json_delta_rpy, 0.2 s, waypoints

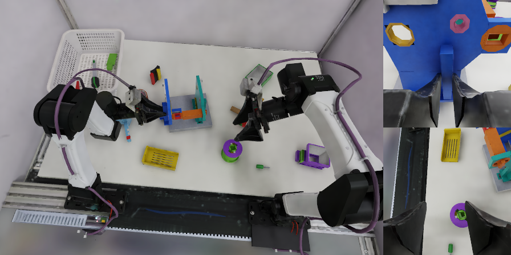R 199 -132 224, -12 87 -47, 98 1 -22, 57. L 318 114 96, 21 -98 3, -98 -21 0, 14. Camera -122 -14 829, 46 2 -89, 7 -100 1

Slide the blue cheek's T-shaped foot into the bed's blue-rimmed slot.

{"right": {"position": {"x": 0.0, "y": 0.2, "z": 0.2}, "rotation": {"roll": 0.1, "pitch": -0.1, "yaw": 0.1}}, "left": {"position": {"x": 1.0, "y": -6.3, "z": 0.7}, "rotation": {"roll": -1.2, "pitch": -0.1, "yaw": -0.2}, "grip": 0.00}}
